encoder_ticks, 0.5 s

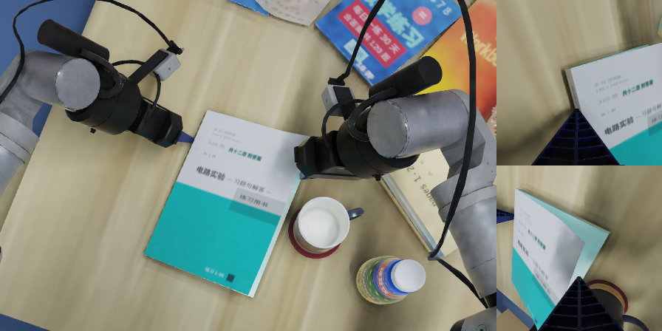R joints -62 -32 50 -65 -84 76 -76, 395 -44 68, -10 43 -90, 31 -84 -44, 0. L joints -30 33 -14 -71 70 73 100, 408 156 19, 15 -58 -80, -28 -80 53, 0. Camera 179 -21 1010, 21 7 -98, 30 -95 0
1346,1688,2620,1314,1097,2913,1187,0,1710,2420,1893,1242,2847,2874,3186,0

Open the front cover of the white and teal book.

1359,1681,2561,1334,1010,2922,1061,0,1875,2462,1946,1046,2888,2867,3141,0
